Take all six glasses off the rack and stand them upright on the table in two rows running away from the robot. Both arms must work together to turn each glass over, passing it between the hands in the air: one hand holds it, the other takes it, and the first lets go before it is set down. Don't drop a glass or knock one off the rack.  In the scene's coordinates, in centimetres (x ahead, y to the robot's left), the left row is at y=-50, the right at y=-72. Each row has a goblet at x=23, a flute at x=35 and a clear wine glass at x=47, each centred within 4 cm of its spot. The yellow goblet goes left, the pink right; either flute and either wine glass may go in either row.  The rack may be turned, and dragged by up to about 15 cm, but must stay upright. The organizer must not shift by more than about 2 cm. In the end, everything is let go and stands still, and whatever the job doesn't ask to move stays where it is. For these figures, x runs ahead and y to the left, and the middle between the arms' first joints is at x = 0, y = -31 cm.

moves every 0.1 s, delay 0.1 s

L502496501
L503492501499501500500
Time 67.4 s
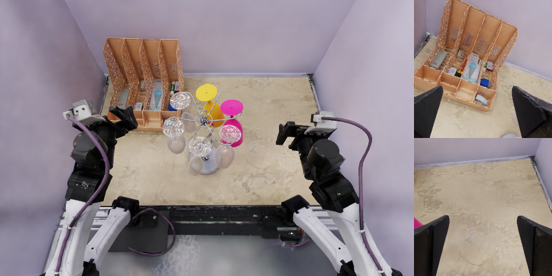C561 R572659356502514599600508497089 L429647360485502599593466515089

L512484505497504501500
L519473506497507502500
L536460509496513503500
L546457511494516504500
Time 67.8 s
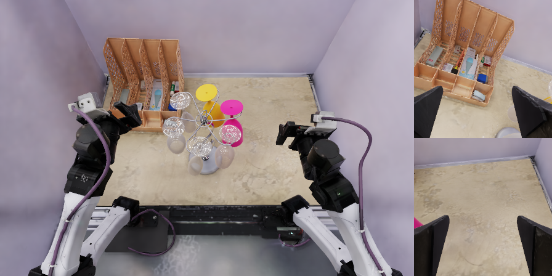C561 R572659356502514599600508497089 L434645363491508599594468511089

L559461511492519507500
L566467510490521509500
L571478504489521512500
L572482499490521513500
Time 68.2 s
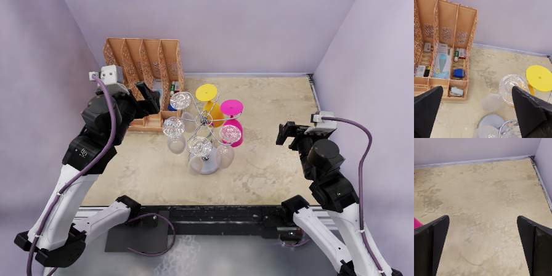C561 R572659356502514599600508497089 L455634369515517598596473490089

L573489491491521514500
L572491484493520514500
L571494477495520514500
L571499473495520514500
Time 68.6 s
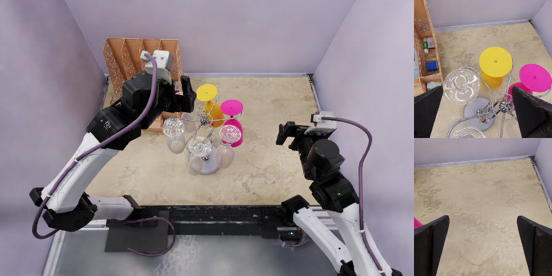C561 R572659356502514599600508497089 L484632368537531588593483467089

L567506468496519514500
L565509464497518514500
L553510463499516513500
L543508465500514511500
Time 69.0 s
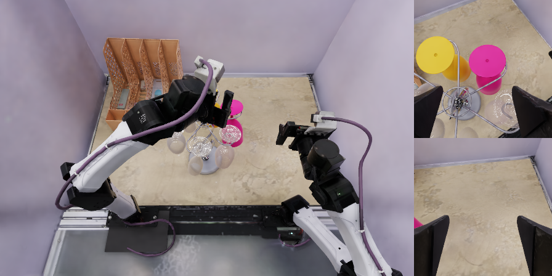C561 R572659356502514599600508497089 L513637356553544572582493444089

L526505474502509508500
L515501481503506505500
L506497489503503503500
L502494494503501501500
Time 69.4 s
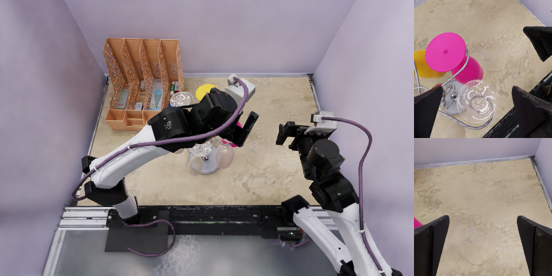C561 R572659356502514599600508497089 L523642347557550565576499435089

L499493499503499500500
L498492501503499499500
L497490502504499499500
L496490502503499499500
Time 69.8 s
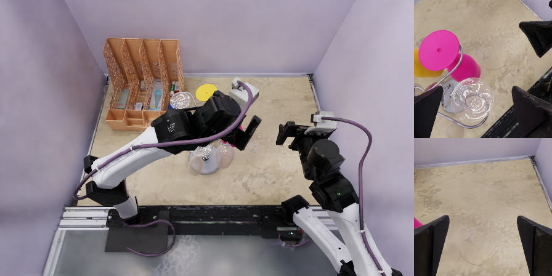C561 R572659356502514599600508497089 L523643347557551565575500434089

L496490502503499499500
L496490502503498498500
L497490502503499498500
L497491501503499498500
L498491500502499498500
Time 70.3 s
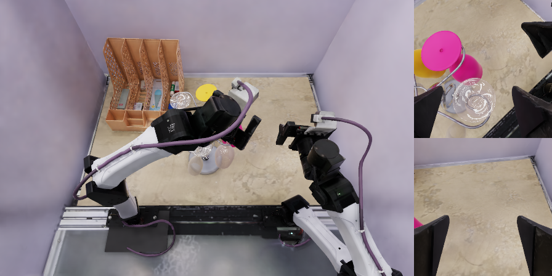C561 R572659356502514599600508497089 L523643347556550566576501435089

L499491500
L499492499
L499495500
hold
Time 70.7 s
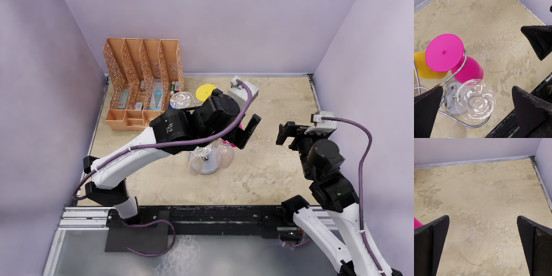C561 R572659356502514599600508497089 L523641347556549567576501435089

hold
L498508500
L497517501
L497525501
L499524502
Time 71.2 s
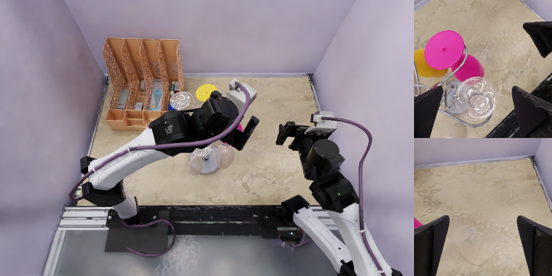C561 R572659356502514599600508497089 L521644347556549567576502435089

L503519502
L505513502
L505511502
L504510502
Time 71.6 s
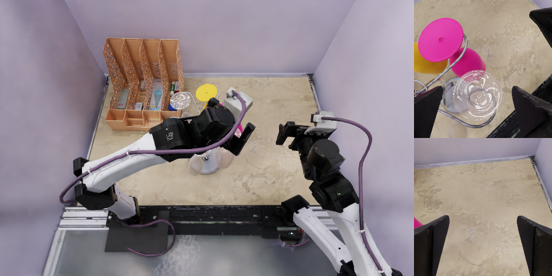C561 R572659356502514599600508497089 L520649346556549567576502435089

L503512502
L502513502
L502513502
L502513502
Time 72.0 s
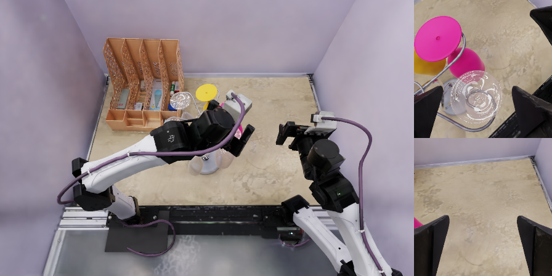C561 R572659356502514599600508497089 L521652347556548567576501435089

L502511502
L502509502
L502507501
L501507501
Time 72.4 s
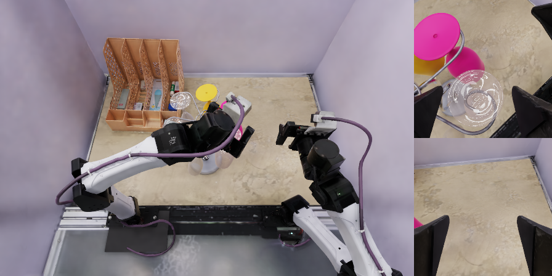C561 R572659356502514599600508497089 L521654347557548567576501435089

L500507501
L500507501
L500507501
L501506501
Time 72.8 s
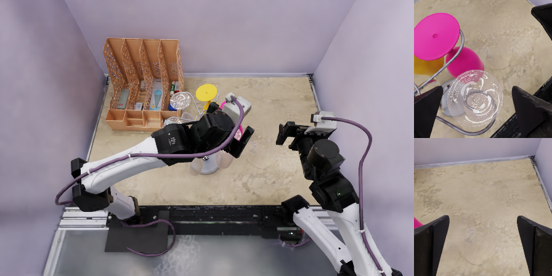C561 R572659356502514599600508497089 L521654347557548567576501435089

L501504501
hold
hold
hold
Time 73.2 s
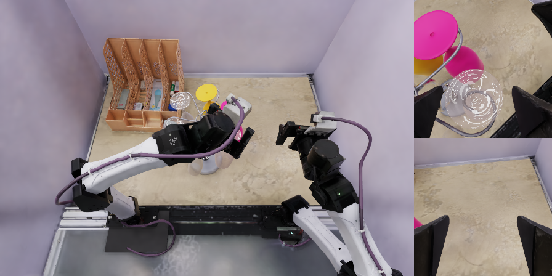C561 R572659356502514599600508497089 L521655346557548567576501435089

hold
hold
hold
hold
L500501500500500500460
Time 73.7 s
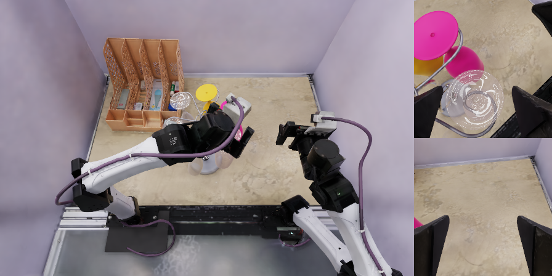C561 R572659356502514599600508497089 L521655347557548567576501435089

L500501500500500500460
L500501500500500500460
L499500500500500500460
L499500500500500500460
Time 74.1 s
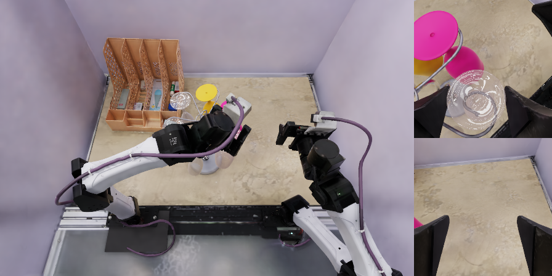C561 R572659356502514599600508497089 L521655347557548567576501435069

L499500500500500500460
L499492502
L499484503498500499490
L500477502497499499490
L502471501496499498490
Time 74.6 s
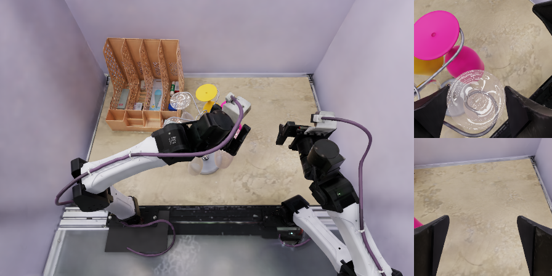C561 R572659356502514599600508497089 L521654347557548566576500435069

L504475497495499498490
L503484494493499499490
L502492493492499499490
L502496492492499499490
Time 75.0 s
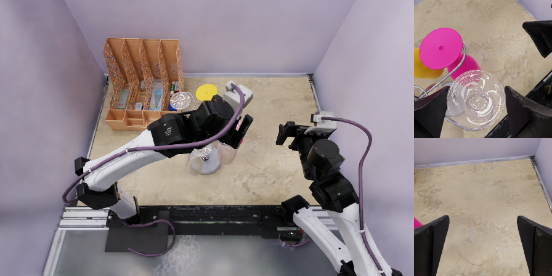C561 R572659356502514599600508497089 L522645347558549565576496435069

L501499491493499499490
L500499490494498498490
L500499491495498498490
L500498491497499498490
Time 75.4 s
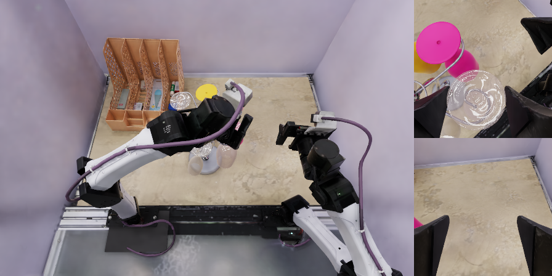C561 R572659356502514599600508497089 L521645346558552563576494436069

L501496493498499498490
L501495494
L501495495
L501494495
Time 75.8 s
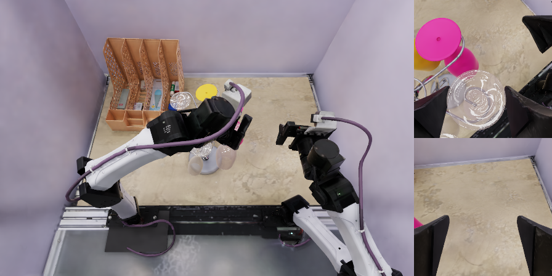C561 R572659356502514599600508497089 L521646346557553563577493437069

L501494495
L501494495
L501494496
L501494497
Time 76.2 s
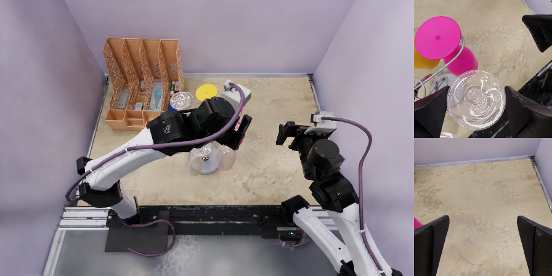C561 R572659356502514599600508497089 L521646345557553563577492437069

L501496499
hold
hold
L501503502
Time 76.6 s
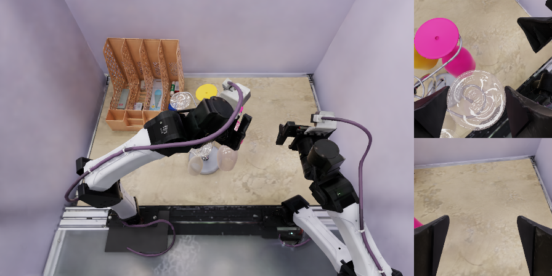C561 R572659356502514599600508497089 L521644344558552563577490437069

L501503501
L501503501
L501503501
L501503501
L501502500
L501502500
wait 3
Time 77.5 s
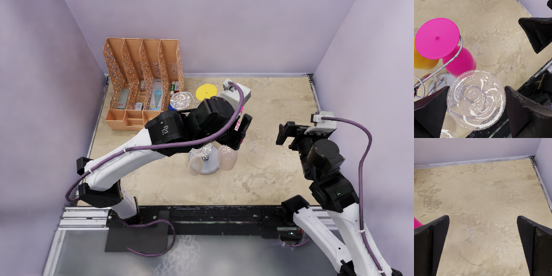C561 R572659356502514599600508497089 L521644344558552563577490437069

R501498501 L498502498
R502495501500500501500 L495503496
R500490505500499506500 L491503496
R498485509501497511500 L488499496
R492477515502494520500 L484491498501500497490
R486469519504491527500 L482486499501500495490
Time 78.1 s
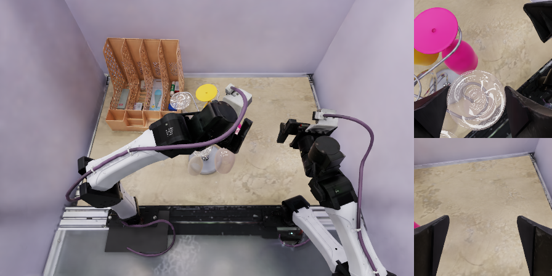C561 R574660358503517599599511495089 L520649344555555562577493437069

R480462523505488535500 L482486502501500495490
R475457525506485540500 L483488505501501496490
R476452525507484544500 L484490511501501497490
R477449523507483546500 L486492514501501497490
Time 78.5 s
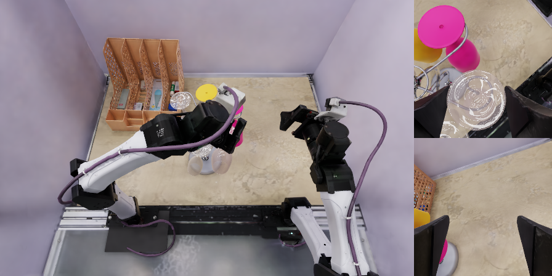C561 R573656367493520598590544497089 L516647344556554563578492438069

R481446518507482546500 L488492516501502497490
R484445514506481546500 L489490516501502497490
R490444508504480545500 L493488517502503496490
R494445504502479544500 L497487518502503496490
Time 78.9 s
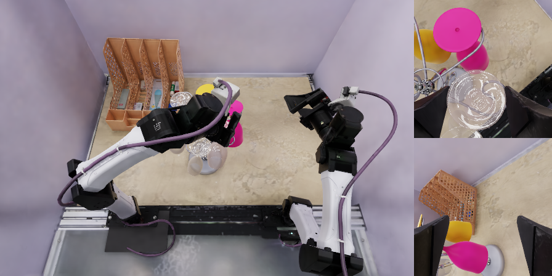C561 R573650374479516597566575502089 L513648349554556563579492439069

R499446497500478542500 L505487517502503495490
R502449492498477540500 L511487517502503495490
R502455487497478535500 L520487516502503495490
R500456483497479529500 L525487515502503496490
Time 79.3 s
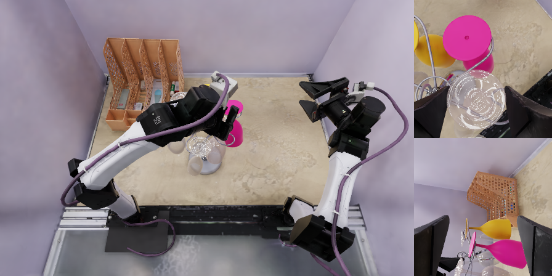C561 R579642378461509592522598500089 L514648354555556563578492439069

R496462482499482521500 L527487512502503496490
R495466483499485515500 L527487508502502496490
R493471486500489509500 L523489500502502496490
R494474488501492506500 L522490494501502497490
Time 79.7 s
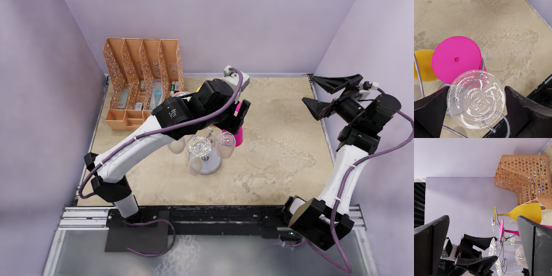C561 R580636376449504586502600497089 L522647358556555563578491438069

R494478491502495503500 L518491489501501497490
R495481492502497501500 L516490488501501497490
R496483494503498499500 L510493489
R497484495503499498500 L506492491
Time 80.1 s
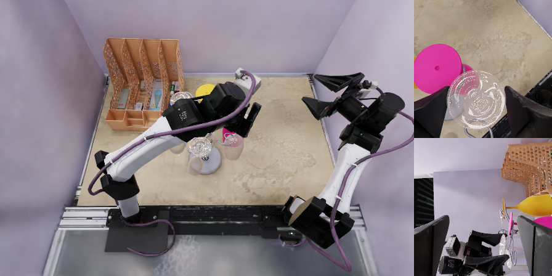C561 R579633375445502584497600495089 L528647355558554562576492436069

R498487496503499499500 L502492495
R498488496 L499493498
R498489496 L498494499
R498489496503499498500 L497494500
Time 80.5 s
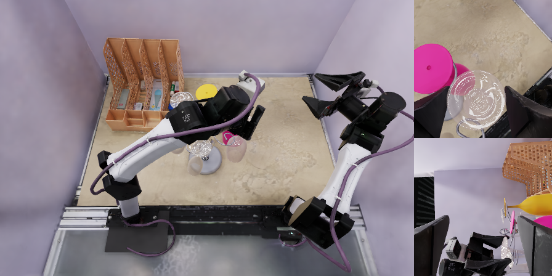C561 R579632374445502583497600496089 L530647353558553562576492436069

R498490497503500498500 L498494500
R499491497503500498500 L498493499
R500496499 L498494499
L499495500
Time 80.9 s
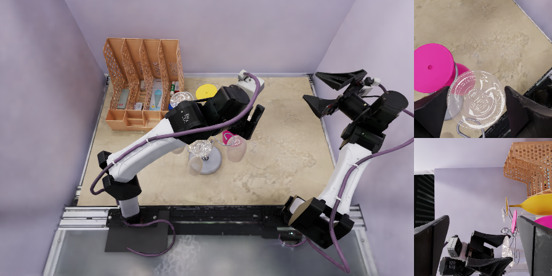C561 R578630374444501583498600498089 L530646353558553562577491436069

hold
hold
hold
hold
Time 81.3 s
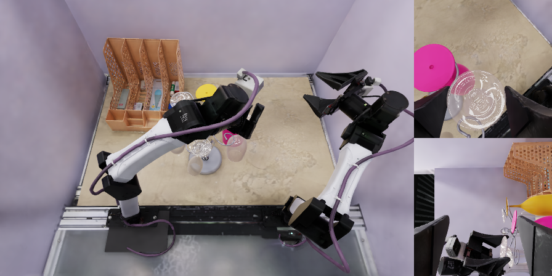C561 R578630374444500583498600498089 L529645353558552562577490437069

hold
L504501498500499499490
L508500496
L515497492498496492490
L520494490497494487490
L518489493495489478490
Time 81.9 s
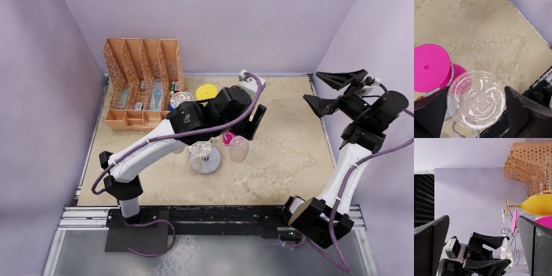C561 R578630374444500583498600498089 L532645351558552563578487438069

L515483498493485470490
L501474506492481462490
L488457512493479454490
R500498500 L474444520494477449490
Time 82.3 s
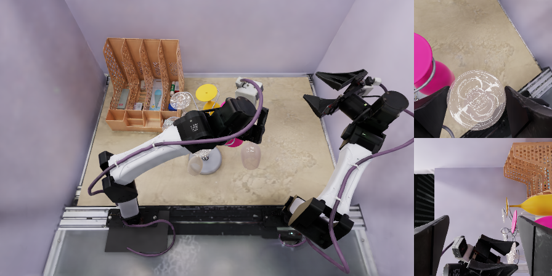C561 R578630374444500583498600499089 L535649350558548566581470450069

R500496500 L465439528494476446490
R496492499500498500500 L455442539493475447490
R493487498499497500500 L450450544493476449490
R483490496499493501500 L447457544493479451490
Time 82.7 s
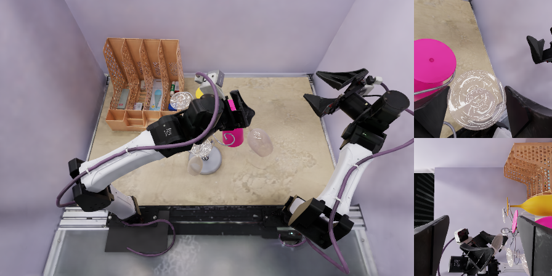C561 R578627373444499583500600501089 L522637359556526579568431475069

R475496494497489502500 L445460543493481453490
R464506493496484502500 L444462540494483454490
R458509491495482502500 L444463537495485455490
R451508490496481502500 L451468531497488460490
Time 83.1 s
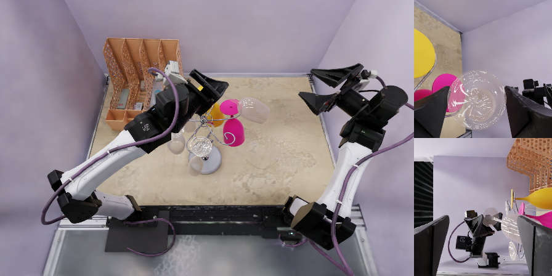C561 R571625371436499577500600501089 L506631372544515589545411493069

R448508490496482501500 L459473524498491464490
R451505492497485501500 L475478514499495471490
R457502496496488501500 L484482507500498476490
R469500503497494501500 L491485501501499482490
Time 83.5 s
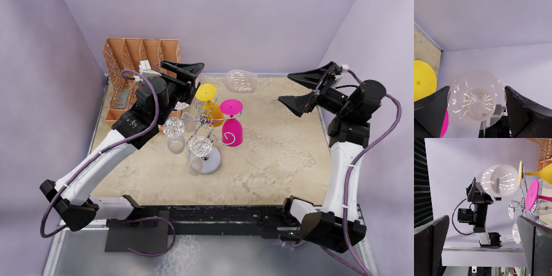C561 R554625367421499561500600501089 L493627382533508594518402502069

R476497506497497500500 L494487499502500486490
R484497509 L495488497502500489490
R488498511496501500500 L495489497503500491490
R491502511496502500500 L495490497503501493490
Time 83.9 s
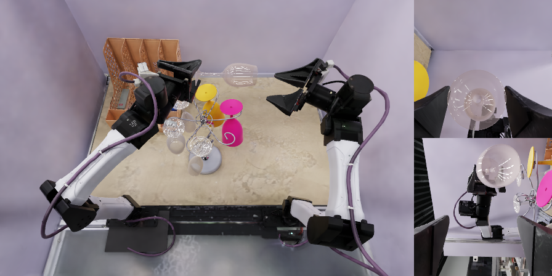C561 R545622365417499555499600501089 L492626383532507594508400505069

R493503511497502500500 L495490497504501494490
R495504510497502500500 L495491497504501495490
R496503509497502499500 L496491497504501496490
R497503508497502499500 L498491497503501497490
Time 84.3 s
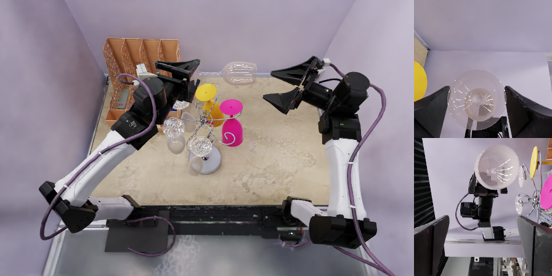C561 R543621366416499555499600500089 L490625382532505595504400503069

R497503508 L500494499
R498505507
R499506507 L502503501
R499506507 L501504501
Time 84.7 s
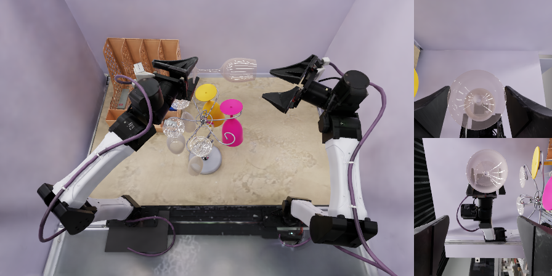C561 R542621366417499555499600499089 L490622382532501595502400501069

R499506507 L501504501
R499505506 L501504501
R500504504 L501504501
R500502502 L501504501
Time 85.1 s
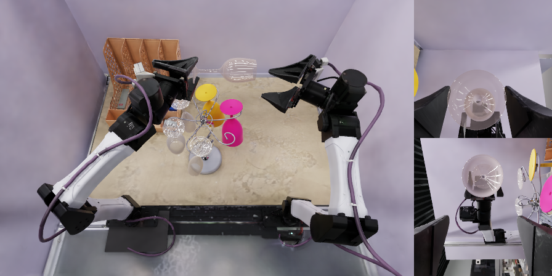C561 R542622368417501556500600497089 L490622382533501594502400501069

L501504501
L501504501
L501504501
L501503501
L501503501
L501503501
L501503501
L501503501
L501503501
L501503500
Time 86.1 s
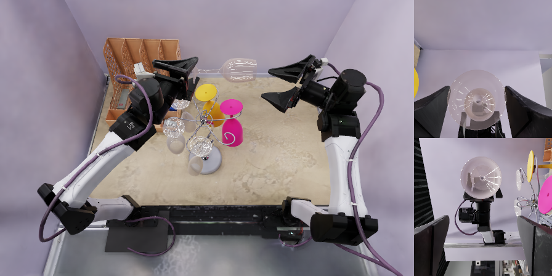C561 R542622368418502557500600497089 L490623382533502594502400501069

hold
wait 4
R497499499
R494499499
R485500501
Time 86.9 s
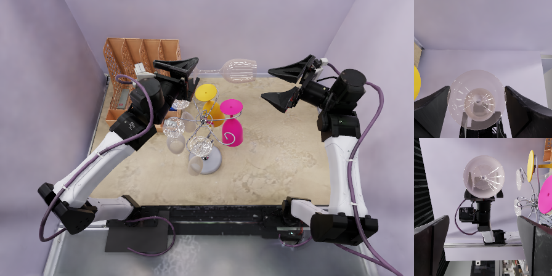C561 R541622368417502556500600497089 L491623382533502594502400502069

R479500503
R470501509501502501500
R466501514501503501500
R467501524500505501500
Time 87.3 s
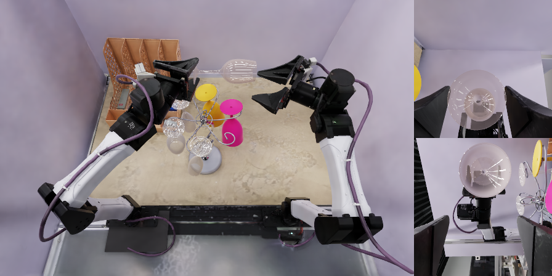C561 R531623366414501551500600498089 L491623382533503594502400502069

R473502529500506501500
R481499530500507501500
R488496527502507501500
R492494522502506501500
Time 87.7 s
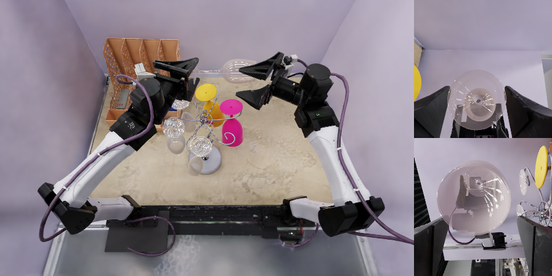C561 R523625372415503552501600495089 L491623382533503594502400502069

R495493519503505501500
R496494516502504501500
R498495512502503501500
R499495511502502501500
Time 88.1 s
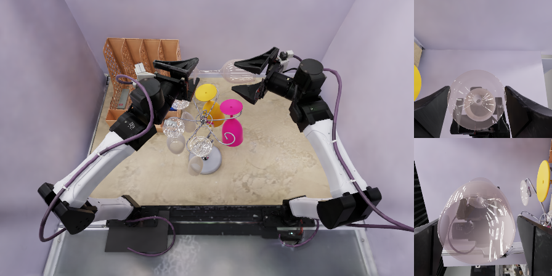C561 R520625377416503554501600496089 L491623382533503594502400502069

R499495510
R499495511
R499496510
R500496509
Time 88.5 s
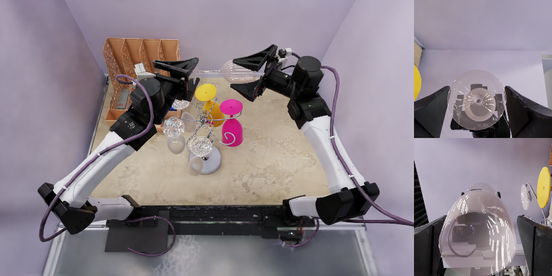C561 R519624380416502554500600496089 L491623382533503594502400502069

R500496507
R501495506
R501495505502502501460
R501495504501502501460
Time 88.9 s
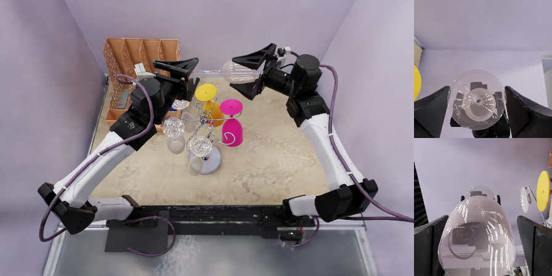C561 R519625381416502554500600496084 L491623382533503594502400502069

R501496504501502501460
R501497503501502501460 L500497500
R501497503501502501460 L500497500
R501497503501502501460 L500497500
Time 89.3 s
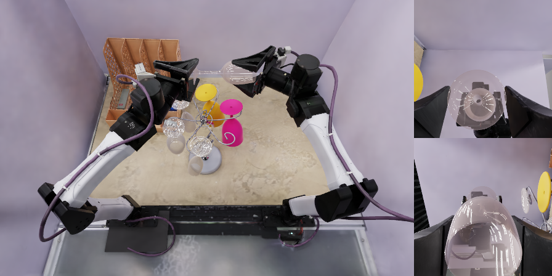C561 R519624381416502555500600497069 L491624382533503594503400502069

R501497503 L500497500
R501497503 L499497500
R501497503 L500497500
R501497503 L500497500
R502497502 L500497500
R502497502 L500497500
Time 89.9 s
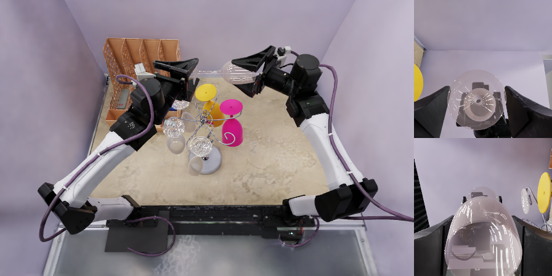C561 R519624382417502555500600497069 L490624382532503595503400502069

R502497502 L500497500
R502497502 L500497499
R501497501 L500498499
R501498501 L500498499
R501498501 L500498499
R501498501
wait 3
L500499499500500499520
